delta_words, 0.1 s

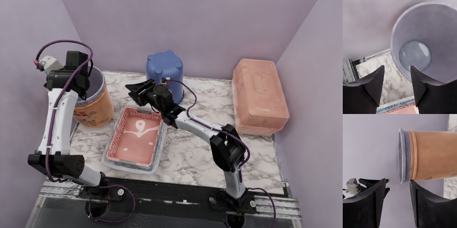R -169 637 537, -71 7 70, 7 100 -3, 43. L -411 588 472, -75 54 38, 43 -2 90, 49. Camera 939, 2 84 54, 100 -2 0

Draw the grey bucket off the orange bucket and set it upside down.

R left 28 down 8 away 17 tipaway 1 ccw 2 tipleft 3 open 3 L left 3 down 9 near 7 tipnear 2 ccw 1 open 1
